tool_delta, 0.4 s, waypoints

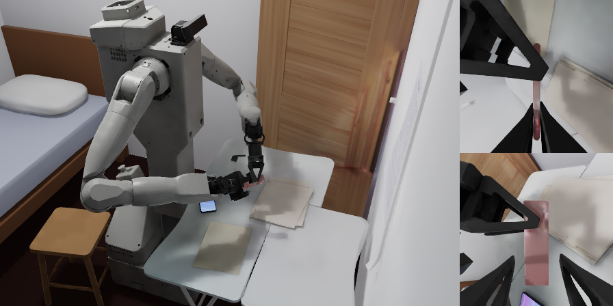R 62 1152 1447, 53 49 69, 32 63 -70, 64. L 113 1135 1467, 4 69 -72, 7 72 69, 8. Camera 1301, 0 56 83, 100 0 0

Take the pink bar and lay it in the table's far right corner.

R505500503500501500501 L500500500500500500492
